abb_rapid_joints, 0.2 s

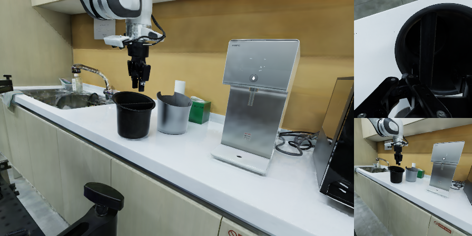R joints -2 -3 1 -127 6 130 12, 547 11 203, 10 6 -99, 27 96 9, 50. Camera 64 -502 290, 80 53 -27, 57 -81 10
MoveAbsJ [-1.6,-2.8,1.4,-127.0,5.9,130.4,11.8], vmax, fine, tool0;
g_MoveTo 50.2;

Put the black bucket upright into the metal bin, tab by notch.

MoveAbsJ [-1.5,-0.5,1.5,-129.7,6.4,135.4,10.4], vmax, fine, tool0;
g_MoveTo 49.8;
